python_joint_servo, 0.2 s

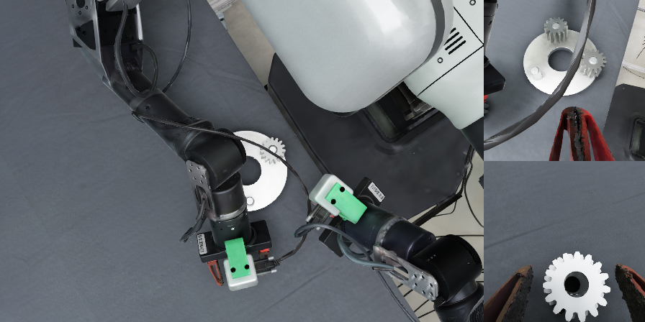R joints 0 170 -65 -68 -63 37, 305 146 49, 26 66 -71, 93 -37 0, 61. L joints 16 116 -15 78 59 -29, 150 122 122, 23 -67 -71, -95 -32 -1, 0. Camera 290 127 1012, -9 -13 -99, -83 55 0
right.servo_j([-0.007, 2.971, -1.140, -1.182, -1.106, 0.654])
right.gripper.move(0.061)
left.servo_j([0.275, 2.024, -0.269, 1.367, 1.022, -0.511])
left.gripper.move(0.000)

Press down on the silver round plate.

right.servo_j([0.004, 2.936, -1.075, -1.175, -1.136, 0.670])
right.gripper.move(0.062)
